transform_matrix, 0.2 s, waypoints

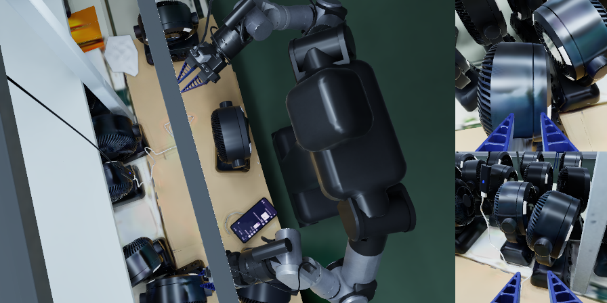R 363 -286 322, 88 39 -26, 40 -92 -3, 26. L 448 262 292, 85 1 -52, -10 -98 -18, 27. Camera 346 165 1586, -5 -18 -98, -96 27 0
right matrix: 0.249 0.398 0.883 0.363 0.074 -0.917 0.392 -0.286 0.966 -0.032 -0.257 0.322; gripper: 0.026
left matrix: 0.510 -0.098 0.855 0.448 -0.206 -0.979 0.010 0.262 0.835 -0.181 -0.519 0.292; gripper: 0.027

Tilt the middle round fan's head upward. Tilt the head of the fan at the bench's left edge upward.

right matrix: 0.307 0.472 0.826 0.307 0.078 -0.878 0.473 -0.268 0.948 -0.080 -0.307 0.309; gripper: 0.000
left matrix: 0.429 -0.058 0.901 0.436 -0.259 -0.964 0.061 0.221 0.865 -0.260 -0.429 0.269; gripper: 0.000
